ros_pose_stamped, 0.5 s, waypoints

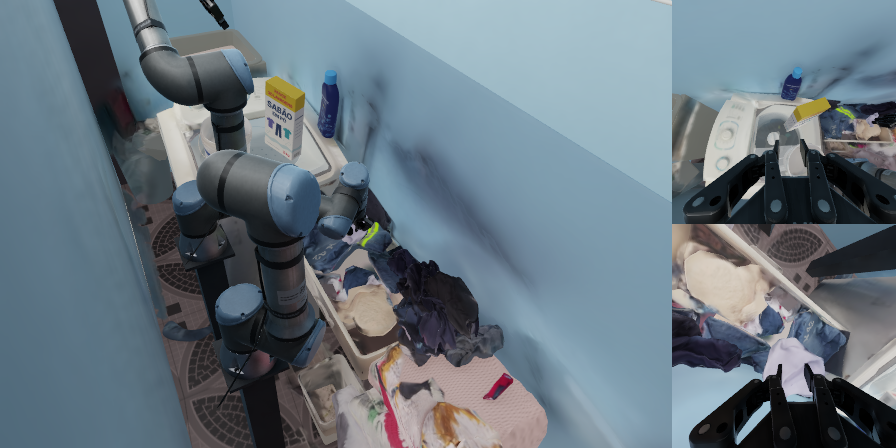R 421 -8 310, 19 37 -91, -55 81 21, 37. L 263 596 758, 47 -2 -88, 1 -100 3, 35. Camera -124 -990 1306, 33 67 -66, 89 -45 0
right_pose: {position: {x: 0.4211, y: -0.0079, z: 0.3098}, orientation: {x: -0.271, y: 0.939, z: 0.153, w: 0.146}}
right_gripper: {position: 0.0370}
left_pose: {position: {x: 0.2625, y: 0.5964, z: 0.7579}, orientation: {x: 0.970, y: 0.006, z: 0.242, w: 0.013}}
left_gripper: {position: 0.0353}

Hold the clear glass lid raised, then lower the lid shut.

right_pose: {position: {x: 0.4044, y: -0.0909, z: 0.3441}, orientation: {x: -0.355, y: 0.886, z: 0.211, w: 0.210}}
right_gripper: {position: 0.0000}
left_gripper: {position: 0.0346}
